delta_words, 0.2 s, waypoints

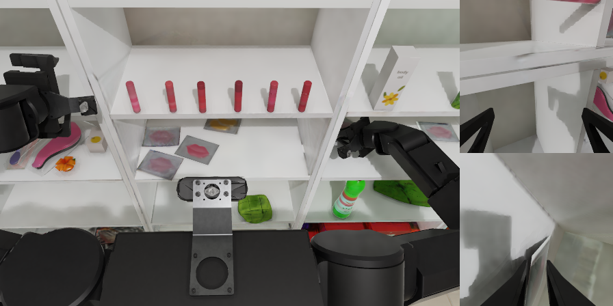R 338 684 652, -49 60 63, -38 -80 46, 21. L -317 377 476, 1 36 93, -2 93 -36, 99. Camera 715, 1 76 65, 100 -1 0

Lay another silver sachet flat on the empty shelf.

R right 12 down 4 near 16 tipnear 1 open 2 L close 1
